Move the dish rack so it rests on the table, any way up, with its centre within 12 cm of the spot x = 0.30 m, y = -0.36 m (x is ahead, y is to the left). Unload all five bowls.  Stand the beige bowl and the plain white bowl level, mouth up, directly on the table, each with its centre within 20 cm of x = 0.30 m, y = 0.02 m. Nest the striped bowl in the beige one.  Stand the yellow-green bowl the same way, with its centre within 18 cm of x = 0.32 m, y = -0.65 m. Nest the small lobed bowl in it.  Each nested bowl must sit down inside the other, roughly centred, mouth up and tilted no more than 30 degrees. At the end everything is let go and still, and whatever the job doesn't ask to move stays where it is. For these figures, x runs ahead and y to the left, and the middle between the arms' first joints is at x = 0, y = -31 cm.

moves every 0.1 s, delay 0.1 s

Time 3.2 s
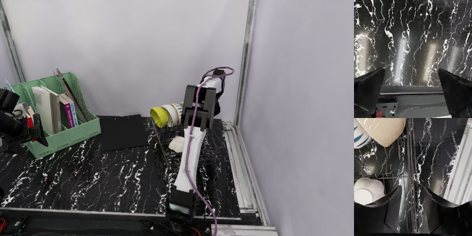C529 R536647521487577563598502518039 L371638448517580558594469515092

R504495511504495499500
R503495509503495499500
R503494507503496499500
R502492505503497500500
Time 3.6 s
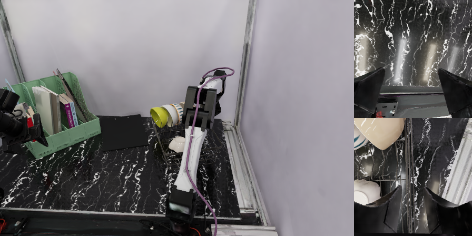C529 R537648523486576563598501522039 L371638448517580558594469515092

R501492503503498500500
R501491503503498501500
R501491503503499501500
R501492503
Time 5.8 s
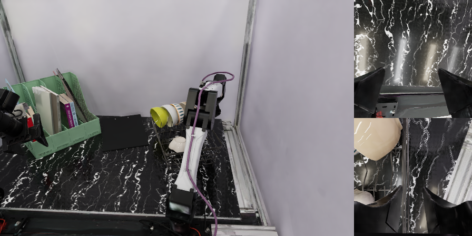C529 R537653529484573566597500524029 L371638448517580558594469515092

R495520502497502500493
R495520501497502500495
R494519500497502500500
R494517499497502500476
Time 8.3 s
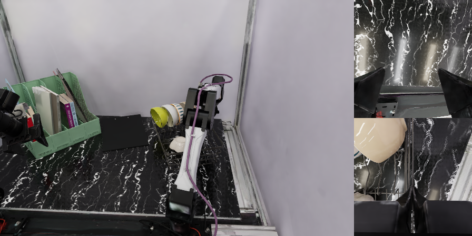C529 R536655529483571568597499525002 L371638448517580558594469515092

R512496447495503500498
R514496442495502500498
R512496440495501500498
R509496441496500500498
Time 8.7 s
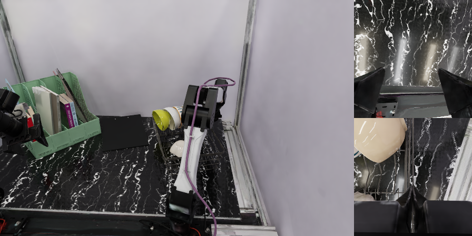C529 R539655516486573567598500520002 L371638448517580558594469515092

R504496442496499500498
R499496443497498500498
R493496445497498500498
R488496449498497501498
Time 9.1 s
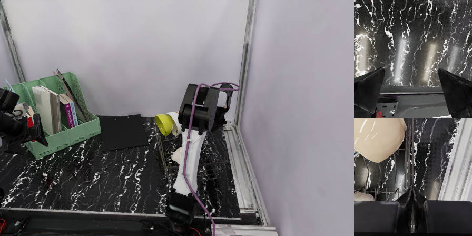C529 R541655504489573567599499517002 L371638448517580558594469515092

R487496462498496501498
R483496468498495501498
R481496474499495501498
R479496473499496501498
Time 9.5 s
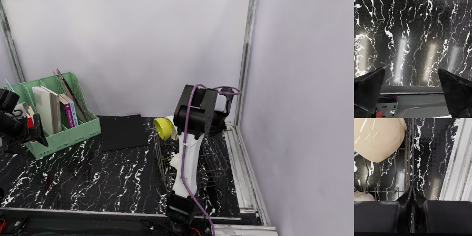C529 R540655494490574567599499515002 L371638448517580558594469515092

R482496476498496501498
R482496479498496501498
R482496483499495501498
R480496482499495501498
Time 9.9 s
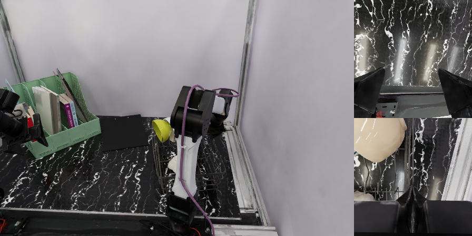C529 R538655490491574567599499514002 L371638448517580558594469515092

R479496482498495501498
R478496484498495501498
R478496484499495501498
R478496486499495501498
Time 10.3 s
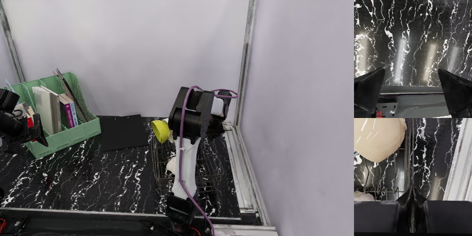C529 R536655487492574567599499513002 L371638448517580558594469515092

R480496488499494501498
R482496491499494501498
R483496492499494502498
R483496492499494502498
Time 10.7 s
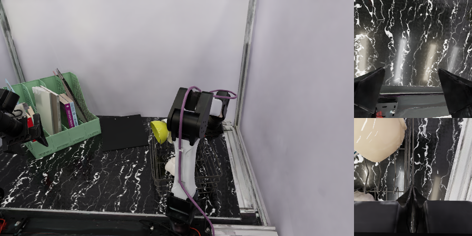C529 R535655486493574567599499512002 L371638448517580558594469515092

R483496492499494501498
R484496492499494501498
R486496493499494501498
R491496496500495501498
R496496499501497501498
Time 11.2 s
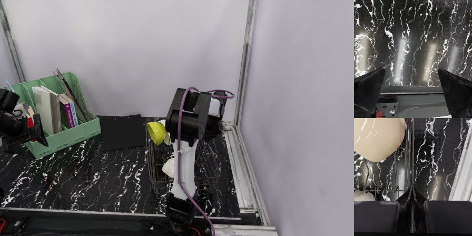C529 R531655484490576564599500516003 L371638448517580558594469515092

R499496502
R500496503
R500496503
R496497502
R491498501
R483500499
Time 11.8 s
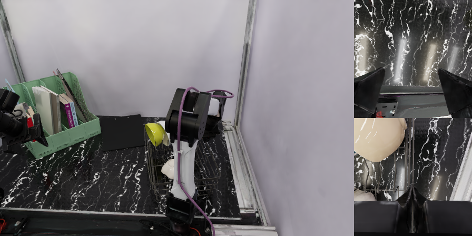C529 R531655483489576564598500518003 L371638448517580558594469515092

R476501498
R468501498
R464502499
R464502499501505501498
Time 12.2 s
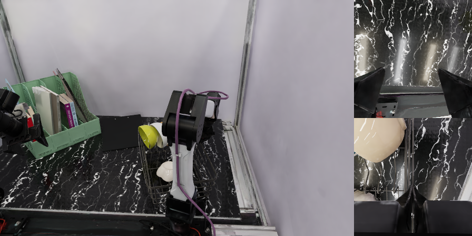C529 R523655481486575564597499522002 L371638448517580558594469515092

R465502499501507501498
R467502499501510501498
R469502500501511501498
R470502500501511501498
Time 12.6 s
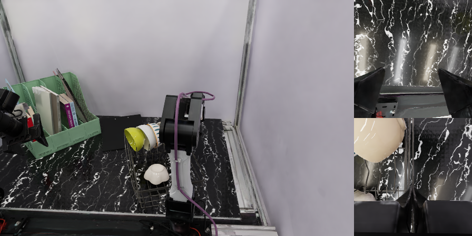C529 R510655479483575563596499526002 L371638448517580558594469515092

R472502502501511501498
R483502504501512501498
R486502506501512501498
R489502507502512501498
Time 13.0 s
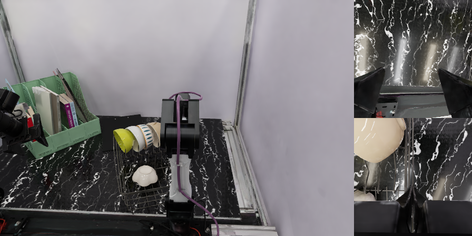C529 R499655477483576563596499527002 L371638448517580558594469515092

R488502507502512501498
R492502508502512501498
R493502508502511501498
R495502509502511501498
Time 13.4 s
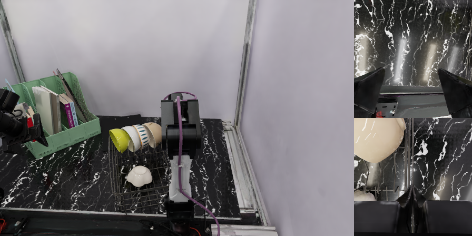C529 R494655476484576563597499525002 L371638448517580558594469515092

R495502509503511501498
R494502509503510500498
R494502509503510501498
R494502510503510501498
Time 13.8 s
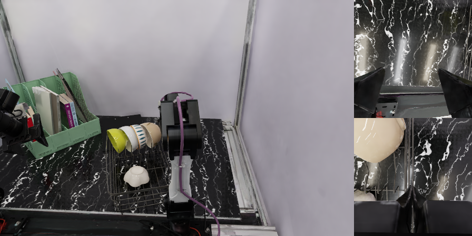C529 R491655476485576563597499524002 L371638448517580558594469515092

R497502510503510501498
R499502511503509501498
R501502511503509500498
R502502512503509500498
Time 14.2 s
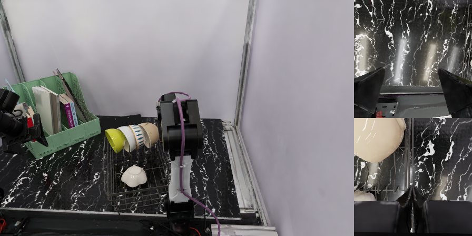C529 R490655475485576563597499524002 L371638448517580558594469515092

R502502512503509500498
R502502512503509501498
R503502512503509501498
R504502512503509501498
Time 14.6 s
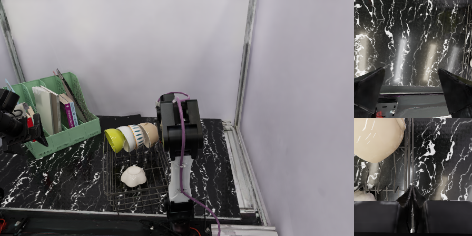C529 R489655475486576563597499523002 L371638448517580558594469515092

R504501512503508501498
R505501511503508501498
R505501510502507500498
R506502509502506500498
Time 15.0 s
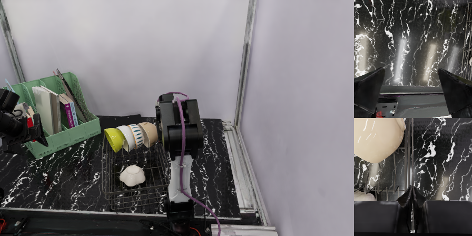C529 R489655476486576564598500522002 L371638448517580558594469515092

R506502508501505500498
R507502506501505500498
R507502505501505499498
R506502504500504499498
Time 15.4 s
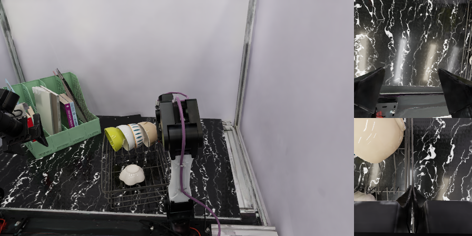C529 R488655477486575565598500520003 L371638448517580558594469515092

R506502503500503499498
R507502502500503499498
R506502501500503498498
R505502501
R506501502500503498498
R509501502500503498498
R509500503499504498498
R510500503499504498498
R511499503499505498498
R513499504499505498498
R513499504499505498498
R513499504499505498498
R512499504499505498498
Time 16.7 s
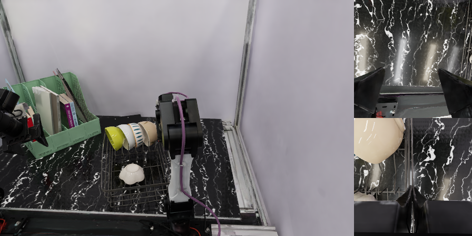C529 R488655478487574566598501518003 L371638448517580558594469515092

R512499503499505498498
R512499503499504498498
R512499503499504498498
R512499503499504498498
R512499503499504498498
R512498503499504498498
R512497504499504498498
R512495505499504498498
R512493506499504498498
R512493505499504498498
R512493503499504498498
R511494502499504498498
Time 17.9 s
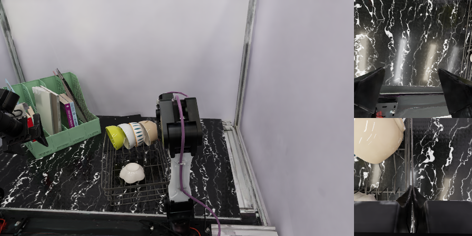C529 R489655479487574566598501518003 L371638448517580558594469515092

R511494502499504498498
R511493502499504498498
R511493502500504498498
R511494501500503498498
R510494500500503498498
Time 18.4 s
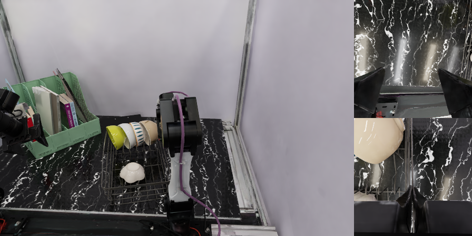C529 R489655480488575565599502517003 L371638448517580558594469515092

R508494500500502498498
R505494500
R501494501
R499494502503499499498
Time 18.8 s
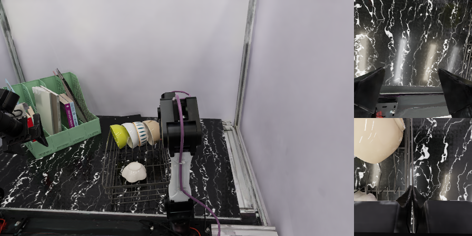C529 R492655479491576564599501513003 L371638448517580558594469515092

R498494503503498499498
R498494503503498499498
R498494503503498499498
R498494503503498499498
R498494503503498499498
R499495502502499499514 L496502500499500497500
R499496502502499500507 L492503500498499493500
R499497501501499500520 L487505499499498488477
